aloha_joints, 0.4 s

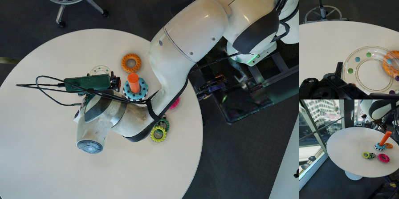R joints 4 38 6 -86 -46 91 -46, 617 -88 178, -27 -74 -61, -95 32 2, 83. Camera 568 238 1066, -8 -18 -98, -91 41 0
[0.073, 0.657, 0.108, -1.499, -0.807, 1.581, -0.805, 0.95]

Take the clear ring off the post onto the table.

[0.065, 0.732, 0.092, -1.522, -0.875, 1.717, -0.784, 0.49]
